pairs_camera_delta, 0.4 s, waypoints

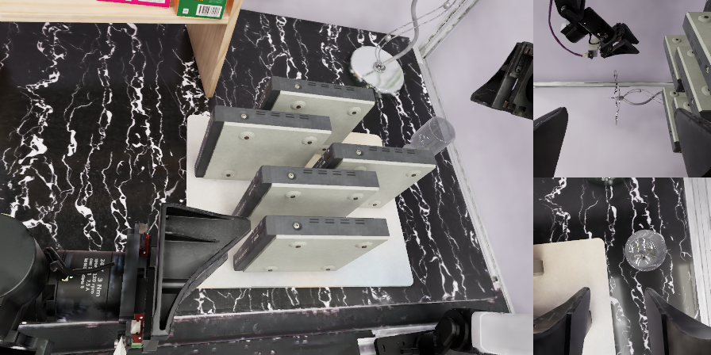R 375 -135 709, -20 -38 90, 95 17 28, 44. L -39 68 402, 95 8 29, -29 44 85, 86. Camera 697, 29 -44 -85

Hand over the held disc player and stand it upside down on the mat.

R: position x=+5 y=+20 z=+28 rotation rx=-6.6 ry=+2.5 rz=+1.4 grip=-1 | L: rotation rx=-0.1 ry=+0.0 rz=+0.0 grip=+1
